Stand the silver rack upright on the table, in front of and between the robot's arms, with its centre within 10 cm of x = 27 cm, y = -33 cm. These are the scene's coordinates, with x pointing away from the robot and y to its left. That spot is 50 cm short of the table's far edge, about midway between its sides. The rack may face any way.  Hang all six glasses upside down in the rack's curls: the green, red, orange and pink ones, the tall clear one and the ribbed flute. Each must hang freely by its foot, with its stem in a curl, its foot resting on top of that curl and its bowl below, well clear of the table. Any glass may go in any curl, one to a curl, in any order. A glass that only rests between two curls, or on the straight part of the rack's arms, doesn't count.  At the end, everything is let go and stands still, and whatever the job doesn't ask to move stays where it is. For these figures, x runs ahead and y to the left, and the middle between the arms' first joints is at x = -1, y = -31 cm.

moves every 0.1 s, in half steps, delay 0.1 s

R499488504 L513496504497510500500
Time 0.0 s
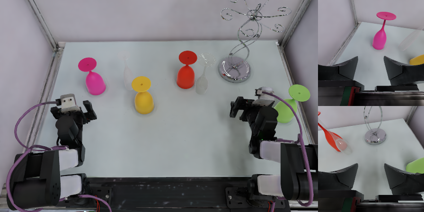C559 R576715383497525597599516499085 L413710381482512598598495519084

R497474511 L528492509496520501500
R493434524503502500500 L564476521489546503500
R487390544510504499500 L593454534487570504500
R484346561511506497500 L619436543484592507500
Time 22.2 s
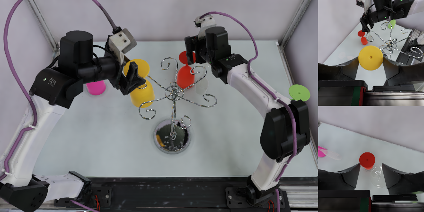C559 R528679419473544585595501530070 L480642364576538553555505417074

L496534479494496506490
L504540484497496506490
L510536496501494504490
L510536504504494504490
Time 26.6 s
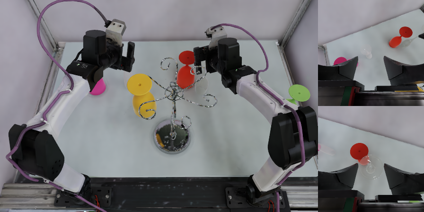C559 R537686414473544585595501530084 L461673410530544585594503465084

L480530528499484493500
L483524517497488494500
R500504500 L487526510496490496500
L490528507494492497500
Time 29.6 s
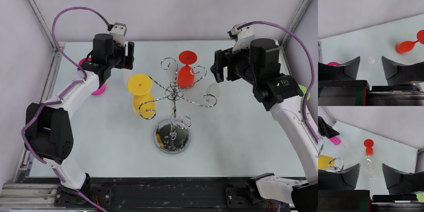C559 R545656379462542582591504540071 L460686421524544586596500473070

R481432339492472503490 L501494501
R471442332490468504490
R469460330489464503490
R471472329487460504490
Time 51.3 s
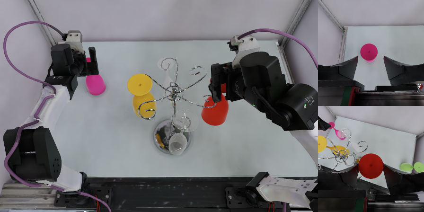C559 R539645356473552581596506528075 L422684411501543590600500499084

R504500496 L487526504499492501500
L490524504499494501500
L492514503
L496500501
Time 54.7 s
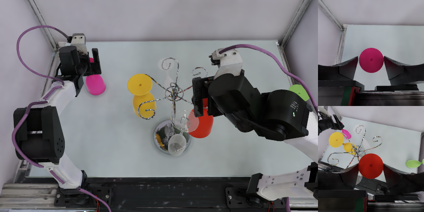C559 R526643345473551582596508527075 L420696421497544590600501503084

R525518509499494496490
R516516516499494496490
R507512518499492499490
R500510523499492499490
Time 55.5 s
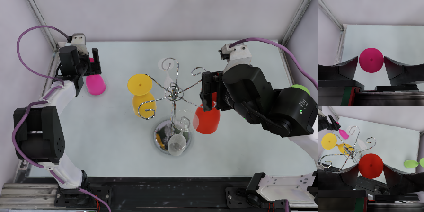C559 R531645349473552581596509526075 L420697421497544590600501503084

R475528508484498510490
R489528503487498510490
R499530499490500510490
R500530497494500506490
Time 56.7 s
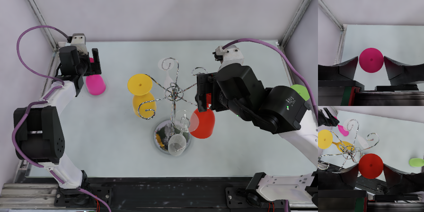C559 R529651350472558577596513526075 L420697421497544590600501503084

hold
hold
hold
hold
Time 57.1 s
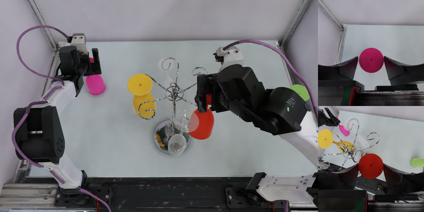C559 R529651350471557577596514526075 L420697421497544590600501503084

hold
hold
R501502499500500497514 L501502499500500500460
R501500499500500497511 L501502499500500500460
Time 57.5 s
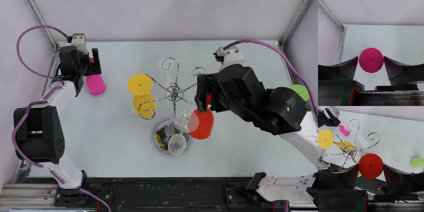C559 R529651350471557577595515526075 L420697421497544590600501503079

R501502499500500497510 L501502499500500500460
R503502500 L499502499500500500460
R503502500 L499502499500500500460
R503500500
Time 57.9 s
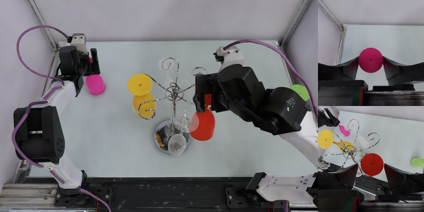C559 R529651350471557577595515526084 L420697421497544590600501503074

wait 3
R503486503 L500486500
R503472506 L500474500
R521458516501506499500 L513444479500506500490
R540456523504510499500 L526416460500512500490
R585480534507520496500 L551392421499524499490
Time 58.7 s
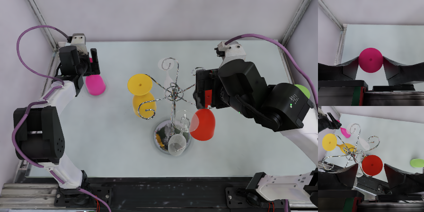C559 R530647352471556578596516524084 L420696420497545589600501503074

R613500537510524496500 L570366397503532500490
R634522538511528494500 L589358380507542499490
R636530537514528497500 L596370370504546499490
R627540540516526496500 L596398362499548501490
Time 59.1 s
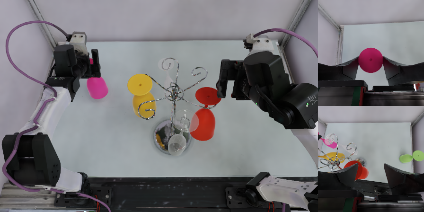C559 R553649358492553584599512501084 L431678403510544589599500489074

R623550547516526496500 L596416359493550501490
R617562550514524494500 L596420356493552501490
R617566550511522494500 L595416352496552501490
R613566548513520493500 L589414346496554501490
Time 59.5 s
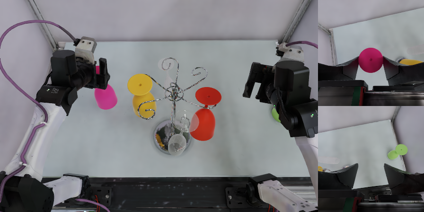C559 R577662363514552584597509478084 L445668383529547583595499468074

R613568548513518493500 L587418340496556501490
R616566548513516490500 L575420340496558501490
R620560547514516489500 L567426340494560503490
R616548548516514484500 L565428339494564503490
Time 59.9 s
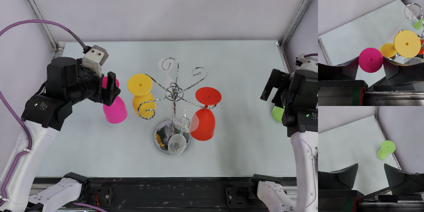C559 R596675366530553580592506461084 L457658364548548574585498447074

R609546547514510483500 L567430338494568503490
R589536544513504484500 L577440339496574504490
R575526538513500484500 L582448342494578506490
R551510534513496487500 L587462366494574506490
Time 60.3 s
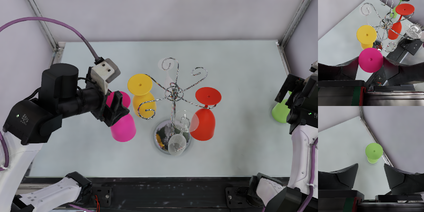C559 R613685369542551575587502450084 L470649341569550553562498421074

R532502530511494489500 L588472393496568504490
R516496524511492492500 L581486442496552504490
R506494520508492494500 L574490475497542503490
R500498514506492497500 L551480497503528497490
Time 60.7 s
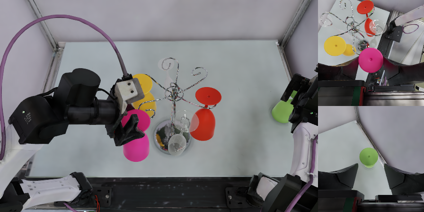C559 R619687371545546576586500449084 L484647326579555525533496406074

R497500511503492497500 L534472503504520493490
R497500511503492497500 L516462496509514489490
R497502511503492497500 L509456492509512486490
R497502508501494499500 L504460493510510487490
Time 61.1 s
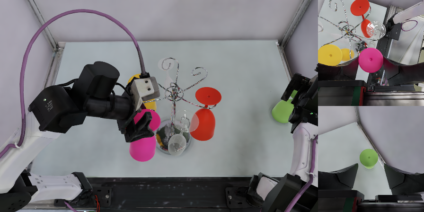C559 R619686372545544578587500450084 L489649327579558519527494404074

R497504506 L504464493509510489490
L504464496509508489490
L504464496509508489490
L504468496507506490490
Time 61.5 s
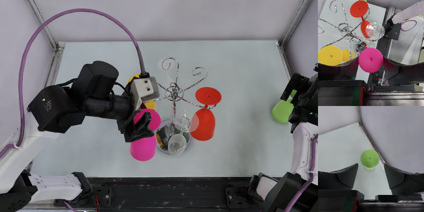C559 R619686373543544579588500452084 L489647327580557518525495403074

L503478497504504493490
L501488499
L501496501
hold
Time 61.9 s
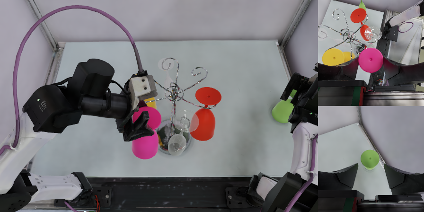C559 R619686373543544579588500452084 L490645326582554517523496403074

hold
hold
hold
hold
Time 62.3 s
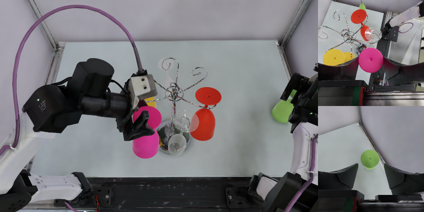C559 R619686373543544579588500452084 L490644327583553517523496403074

R501508507 L507502504
R501516516 L517504511
R507530527 L530506518501498499490
R513538533 L542510526
R514534540 L545510534
R517524542507500499500 L544512541500500500490
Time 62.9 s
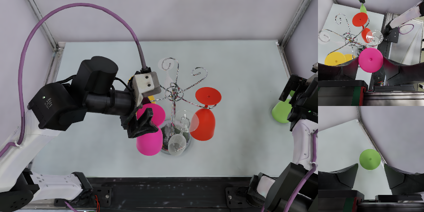C559 R620693375542547577588500452084 L493644329583552518523497403074

R515506538508500497500 L535510544
R514496534510500496500 L528502542500504500490
R508488523510500496500 L515494541
R504486516508502497500 L510492538500506500490
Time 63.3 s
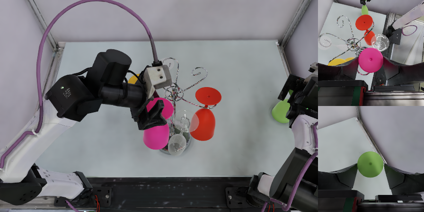C559 R622697380542547577588500452084 L498646336583553518524496403074

R501486510506502497500 L500496531499506501490
R500488508 L493500527496506504490
R499490507 L480508517494506506490
R499490507 L472512511493506507490
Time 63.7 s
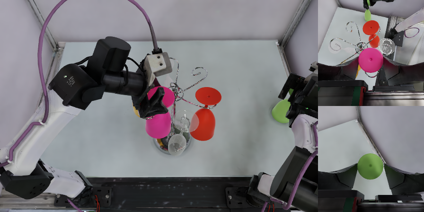C559 R623697381543546578588500452084 L498644344584551519523498403074

R500490506 L463516497493506507490
R501492504 L459516487493504507490
R503492503 L459518479492504506490
R503494503 L458516472492504506490
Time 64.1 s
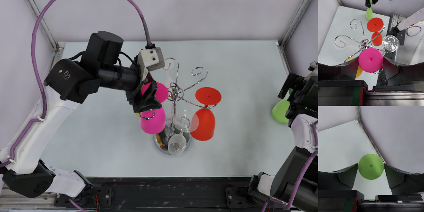C559 R622696381543545578588500452084 L494644346583552519524498403074

R501494504 L458516469493504504490
R501494504 L459522470493502507490
R500494503 L465530470491502508490
R501494501 L470532470489502508490
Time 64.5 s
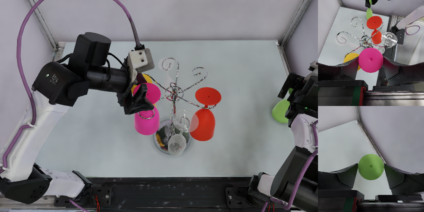C559 R623696381543545578587500451084 L489642344584550520523499403074

R501492501 L475534466489502508490
R501492501 L479532465487500507490
R501492501 L485530462487500507490
R501494501 L490528462487498507490
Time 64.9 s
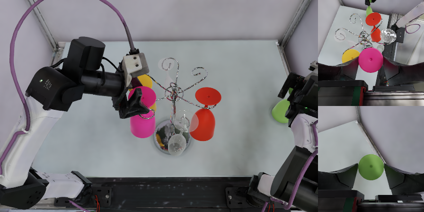C559 R623696381543545578587500451084 L486643341584551520524499403074

L501528465489496508490
L507528470490494507490
L514528480494494506490
L516526493499492504490
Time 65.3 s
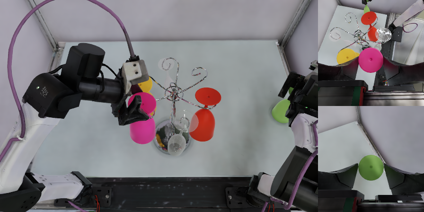C559 R623696381544544578587500451084 L487644336584551518522499402074

L520526503507492504490
L520526509516494504490
L514530511523496506490
L507532513530496507490
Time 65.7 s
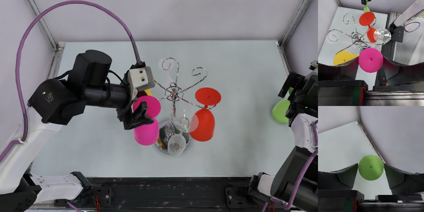C559 R623696382544544578587500451084 L490646335584550521522504403074

L501530507525498506490
L497528503518500507490
L497524506508498506490
L499524507
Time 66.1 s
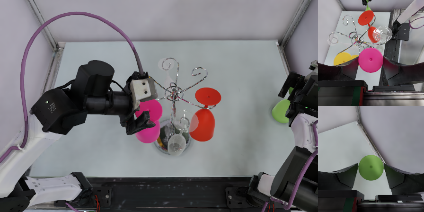C559 R623696382544544578587500451084 L490648335584549525520514403074

L500526506
L499524504499498504490
L497520503
L499518501
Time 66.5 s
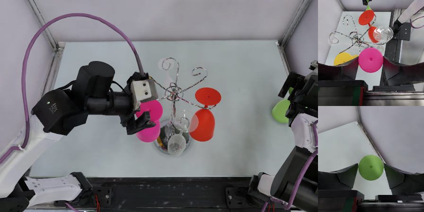C559 R623696382544544578587500451084 L491649335584549525520514403074

L497518500
L496516501
L497512503
L499506501
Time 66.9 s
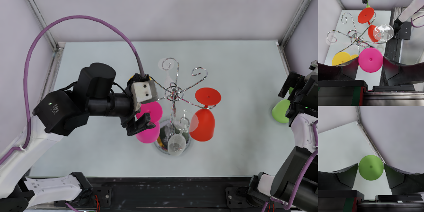C559 R623696382544544578587500451084 L490651335583550525520514403074

hold
hold
hold
hold
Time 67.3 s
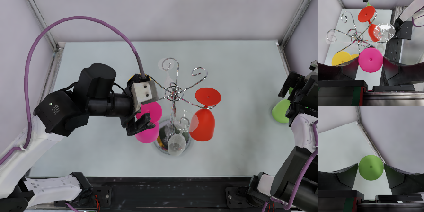C559 R623696382544544578587500451084 L490652336583550525521514403074

hold
R499500499500500500460 L501500499499500501514
R499500499500500500460 L501500499499500501512
R499500499500500500460 L500500500499500501511
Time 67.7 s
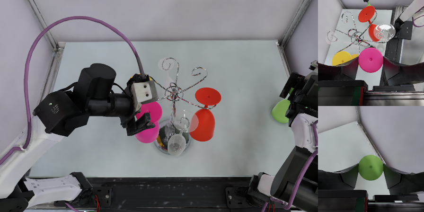C559 R623696381544544578587500451074 L490652336583550526521514403083

R500500500500500500460
R500500500500500500460
hold
hold
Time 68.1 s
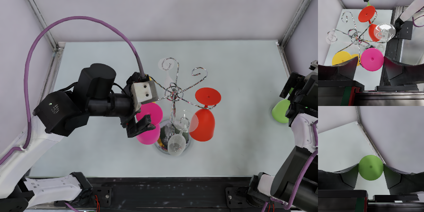C559 R623696381544544578587500451074 L490652336582550526521514403084

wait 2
R500488500 L501482496
R500474500 L503464494
R482448504500492500490 L483446500500490497500
R460424508501484499490 L460442508499478496500
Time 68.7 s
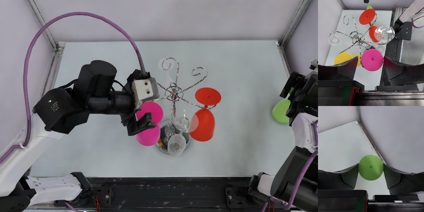C559 R623694381543545578587500451074 L491648336583550526521515403084

R418410517501468499490 L408456530494452492500
R380408521499454499490 L367464548492432489500
R353422522494442500490 L341478556489416486500
R343434521489438500490 L343484549487416484500
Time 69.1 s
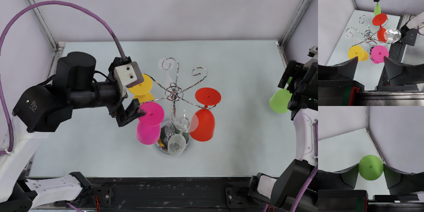C559 R609677386530541586594500467074 L475639344575544548547514413084

R343444518486436500490 L373498537483426483500
R342448517484434499490 L397512532479434484500
R342452517484434496490 L432518522480452486500
R342464517482434493490 L453520515483466489500
